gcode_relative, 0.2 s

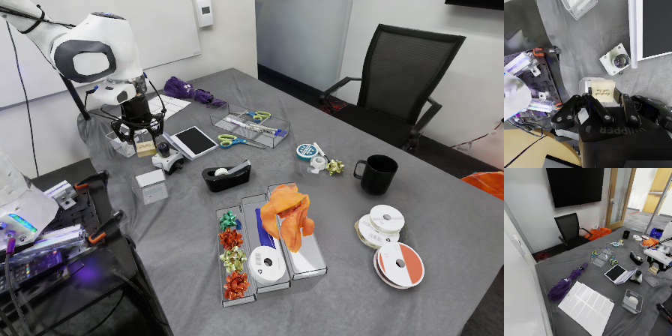R 344 -8 155, -10 0 -100, 97 -20 -9, 52. Camera 262 -714 603, 41 62 -67, 81 -59 -5

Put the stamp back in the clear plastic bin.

G91 G1 X-3.0 Y-11.7 Z-6.0 A0.2 B-0.1 C-0.6 S12.2
